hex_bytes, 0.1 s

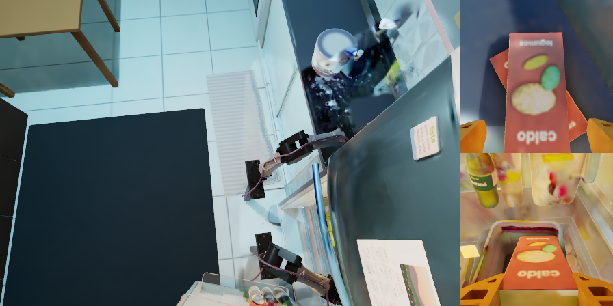R 574 1152 -210, 92 40 -1, -1 -2 -100, 41. L 625 1178 383, 61 77 -19, -30 0 -96, 70. Camera 1248, 0 95 31, 100 0 0

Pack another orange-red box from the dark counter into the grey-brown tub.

8058017FE805809803A998057FD7FF8008008003EB
